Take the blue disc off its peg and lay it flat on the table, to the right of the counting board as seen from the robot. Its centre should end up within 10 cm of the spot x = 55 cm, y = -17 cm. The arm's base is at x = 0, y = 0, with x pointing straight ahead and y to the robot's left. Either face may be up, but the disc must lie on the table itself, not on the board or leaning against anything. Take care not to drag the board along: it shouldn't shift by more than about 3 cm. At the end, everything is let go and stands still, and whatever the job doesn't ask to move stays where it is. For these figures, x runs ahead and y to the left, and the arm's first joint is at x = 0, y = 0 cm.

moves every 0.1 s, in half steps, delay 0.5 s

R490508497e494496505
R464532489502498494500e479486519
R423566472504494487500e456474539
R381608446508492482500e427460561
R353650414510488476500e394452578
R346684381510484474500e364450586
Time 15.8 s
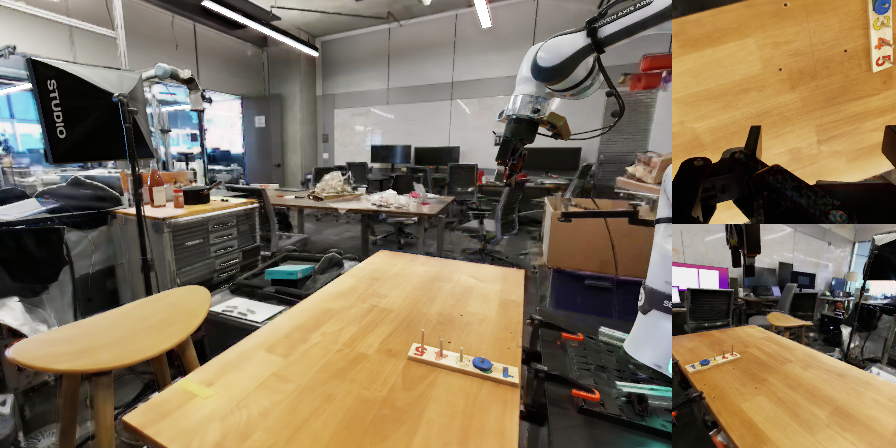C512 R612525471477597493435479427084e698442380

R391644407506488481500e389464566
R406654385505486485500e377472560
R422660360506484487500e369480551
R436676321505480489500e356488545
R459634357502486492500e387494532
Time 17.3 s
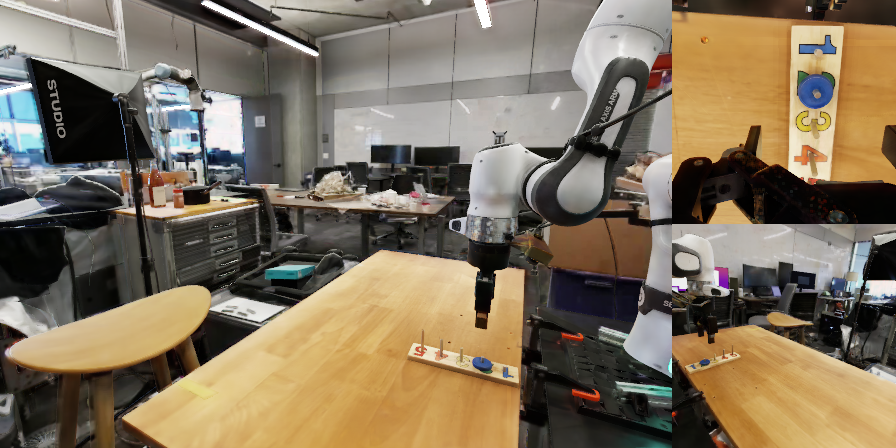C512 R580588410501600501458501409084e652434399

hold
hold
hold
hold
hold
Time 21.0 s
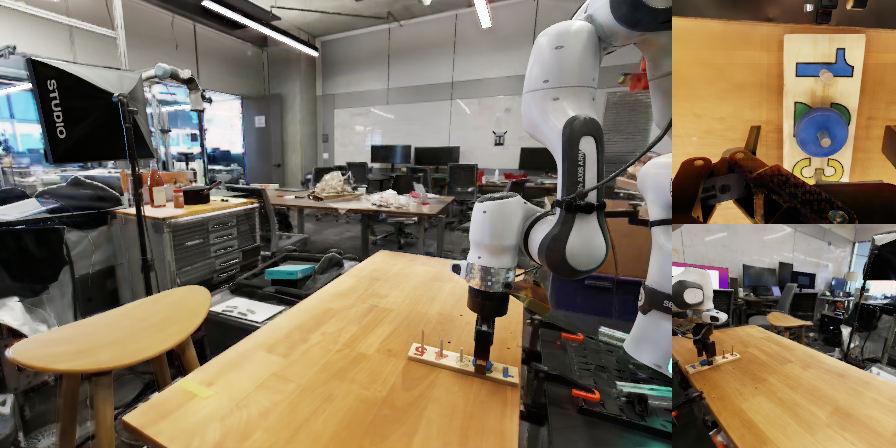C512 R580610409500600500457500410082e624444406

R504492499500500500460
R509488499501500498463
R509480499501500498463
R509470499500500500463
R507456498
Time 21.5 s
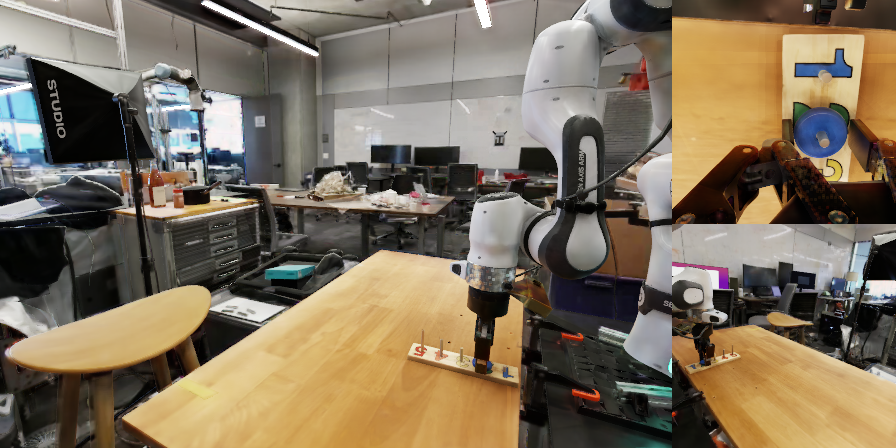C512 R580610409500600500457500410040e624444406

R507444498
R510426509
R509412519
R512428521
R516448517
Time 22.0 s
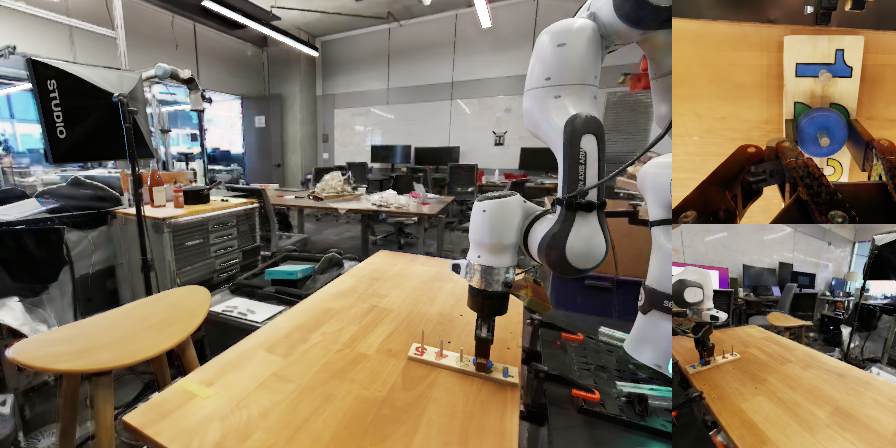C512 R580609409501600500457500410038e626443406

R520472510
R522486505
R520492504
R516494503
R513492504
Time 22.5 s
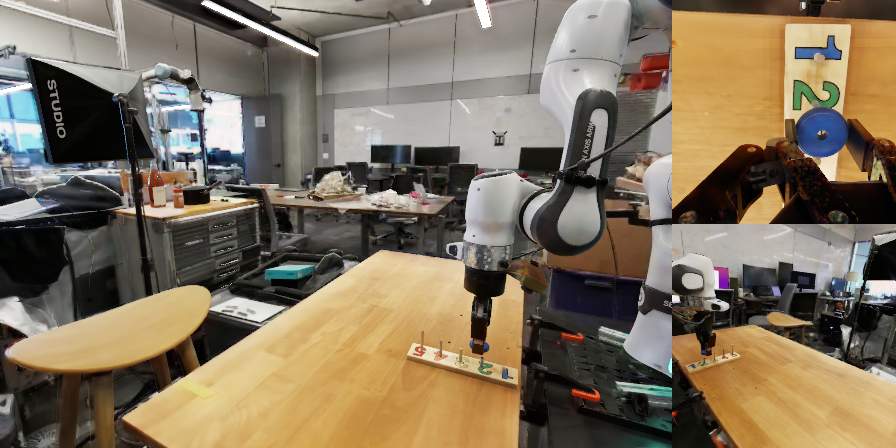C512 R578599410500600500456500410038e636438404

R507492504
R504494501
hold
hold
hold
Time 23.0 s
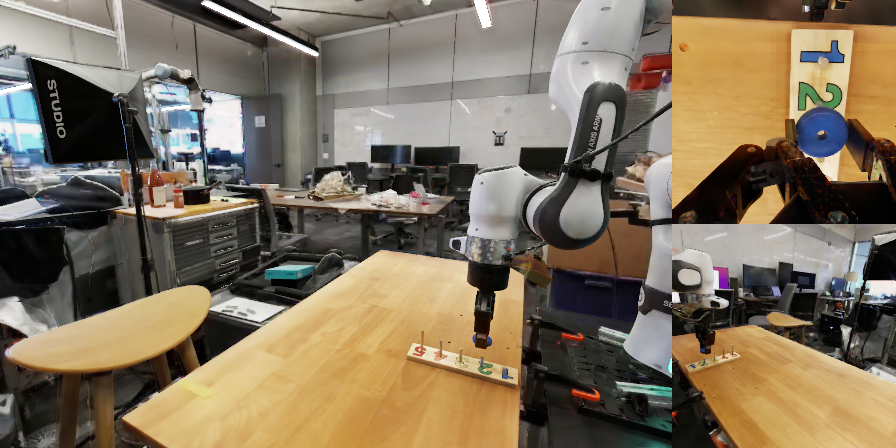C512 R580597410500600500456500410038e640437403

hold
hold
hold
hold
hold
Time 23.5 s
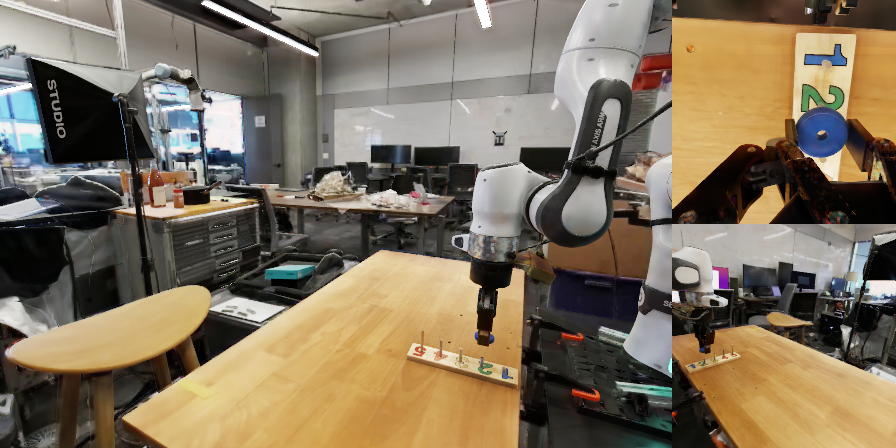C512 R581596411500600500457500410038e642436402

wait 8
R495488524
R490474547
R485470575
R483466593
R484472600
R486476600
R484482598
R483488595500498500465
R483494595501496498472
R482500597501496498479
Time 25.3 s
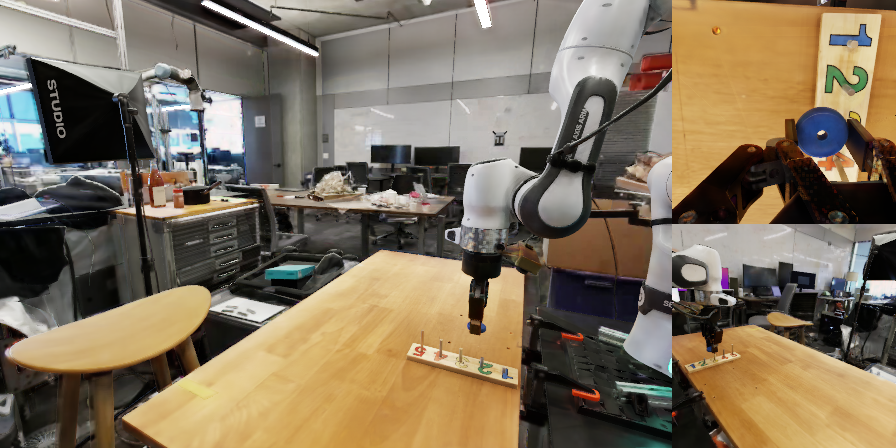C512 R580594420500600499456500410038e643436404

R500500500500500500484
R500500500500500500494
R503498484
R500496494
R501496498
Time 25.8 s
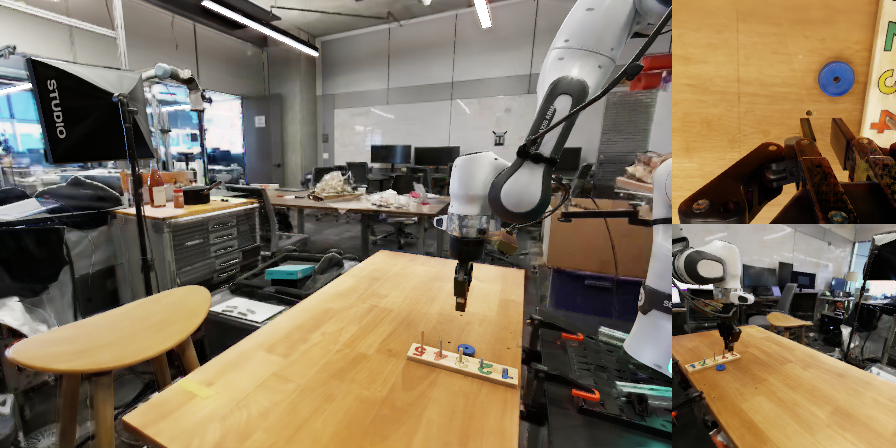C512 R578591437500600500456500410011e644436407

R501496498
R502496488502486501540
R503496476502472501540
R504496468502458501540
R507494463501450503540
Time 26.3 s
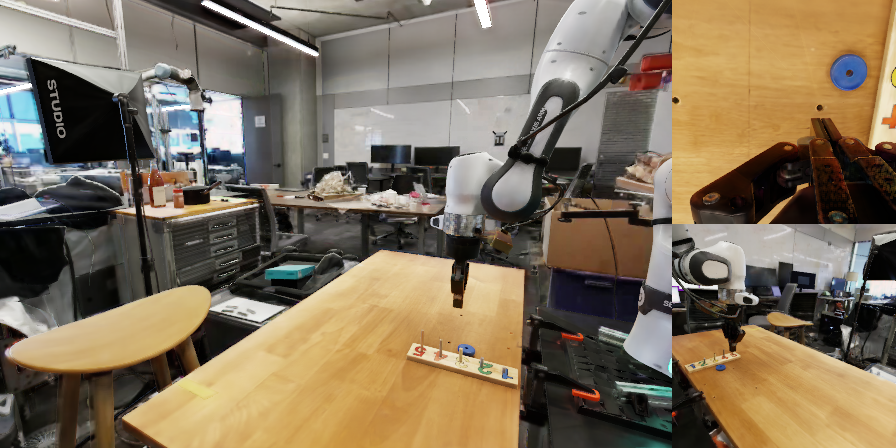C512 R577591439500600499457499410000e642437409

R509494463501448503540
R509492463503446503540
R509494465503446503540
R506498466503446505535
R506506473503446505526
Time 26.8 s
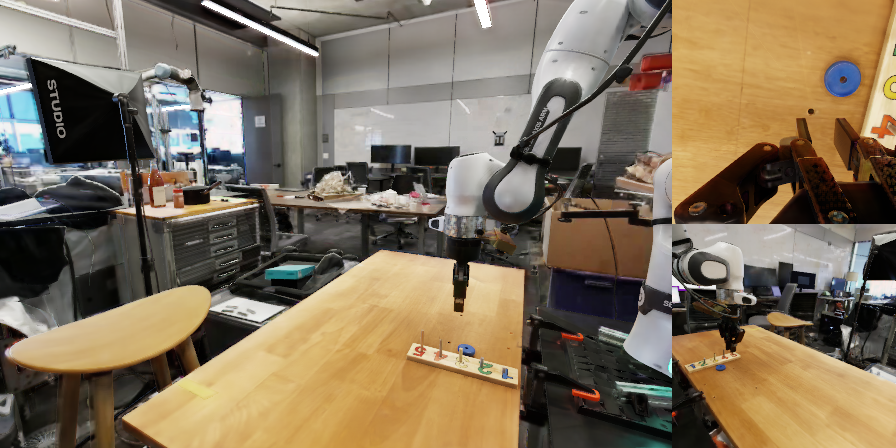C512 R577591437501600499465499406021e642437408

R505512476503446505517
R503520482503446505508
R502528486503444505500
R501534490503444505500
R500538494503444503500
